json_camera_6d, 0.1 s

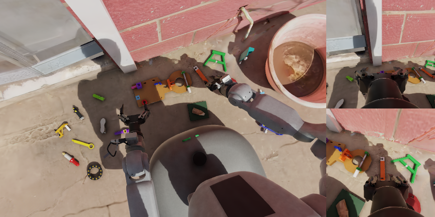R 247 -165 1109, -28 -36 89, 80 -59 1, 36. L -136 -26 914, -12 -78 61, 99 -16 0, 97. Camera 1142, 0 -5 -100
{"right": {"position": [0.247, -0.165, 1.109], "rotation": [-0.523, -0.718, -0.460, 0.804, -0.595, 0.015], "gripper": 0.036}, "left": {"position": [-0.136, -0.026, 0.914], "rotation": [-0.093, -0.602, -0.793, 0.988, -0.155, 0.002], "gripper": 0.097}}

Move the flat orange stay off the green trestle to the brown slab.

{"right": {"position": [0.243, -0.171, 1.134], "rotation": [-0.526, -0.719, -0.454, 0.802, -0.597, 0.014], "gripper": 0.035}, "left": {"position": [-0.136, -0.026, 0.914], "rotation": [-0.093, -0.602, -0.793, 0.988, -0.155, 0.002], "gripper": 0.097}}
